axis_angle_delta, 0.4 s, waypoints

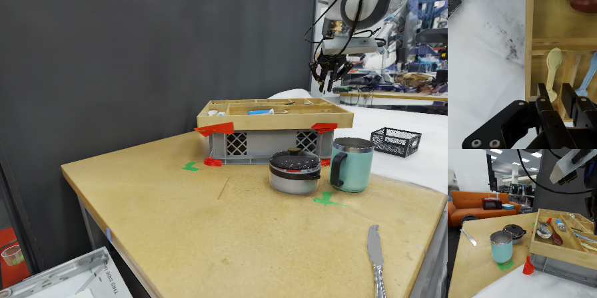R 600 -304 209, 20 -28 -94, 82 57 0, 23. Camera 323 564 304, 61 -72 -34, -77 -64 -4

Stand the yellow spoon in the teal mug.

position: 1.7 -1.1 -1.7; rotation: 0.15 0.17 0.97 2.1; gripper: 2.3
